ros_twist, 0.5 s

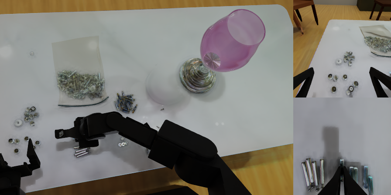R 452 195 16, 1 40 -92, 100 0 1, 5. L 438 381 125, 93 1 -36, 2 -100 2, 99. Camera 306 137 920, 27 -22 -94, -18 -97 18

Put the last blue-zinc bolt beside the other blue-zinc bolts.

right_twist: {linear: {x: -0.011, y: -0.024, z: 0.069}, angular: {x: 0.01, y: 0.00, z: 0.00}}
right_gripper: {position: 0.020}
left_twist: {linear: {x: 0.000, y: 0.000, z: 0.000}, angular: {x: 0.00, y: 0.00, z: 0.00}}
left_gripper: {position: 0.099}
